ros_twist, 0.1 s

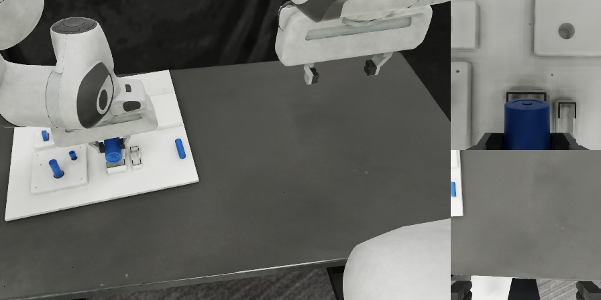R 334 -242 320, 1 -2 -100, 2 -100 2, 78. L 493 142 60, 1 0 -100, 9 -100 0, 33. Camera -122 5 700, 66 -11 -75, -17 -99 0

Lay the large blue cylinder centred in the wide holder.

right_twist: {linear: {x: 0.000, y: 0.000, z: 0.000}, angular: {x: 0.00, y: 0.00, z: 0.00}}
right_gripper: {position: 0.078}
left_twist: {linear: {x: 0.005, y: 0.000, z: -0.001}, angular: {x: 0.00, y: 0.00, z: 0.00}}
left_gripper: {position: 0.028}
